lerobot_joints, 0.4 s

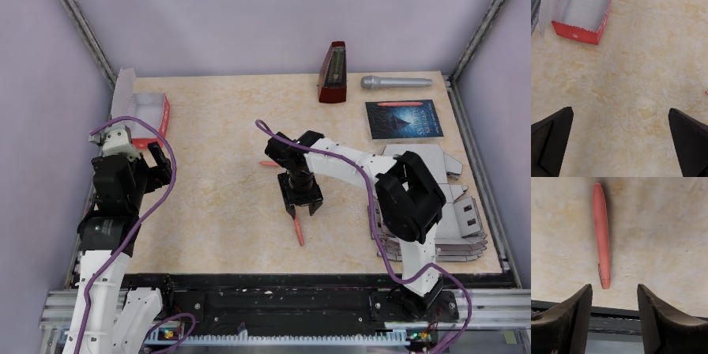R joints 46 114 87 -61 2 34, 233 -44 63, 1 1 -100, 21 -98 0, 42. L joints 0 39 44 -28 -7 -12, 268 320 248, 91 12 -40, 19 -97 15, 89. Camera -165 19 969, 49 3 -87, 0 -100 -4
{"right_j1.pos": 45.9, "right_j2.pos": 113.8, "right_j3.pos": 86.5, "right_j4.pos": -61.1, "right_j5.pos": 1.7, "right_j6.pos": 33.6, "right_grip.pos": 47, "left_j1.pos": -0.4, "left_j2.pos": 38.6, "left_j3.pos": 43.9, "left_j4.pos": -27.7, "left_j5.pos": -7.4, "left_j6.pos": -12.2, "left_grip.pos": 100}

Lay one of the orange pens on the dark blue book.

{"right_j1.pos": 47.0, "right_j2.pos": 116.4, "right_j3.pos": 89.3, "right_j4.pos": -62.1, "right_j5.pos": 1.7, "right_j6.pos": 34.9, "right_grip.pos": 47, "left_j1.pos": -0.4, "left_j2.pos": 38.6, "left_j3.pos": 43.9, "left_j4.pos": -27.7, "left_j5.pos": -7.4, "left_j6.pos": -12.2, "left_grip.pos": 100}
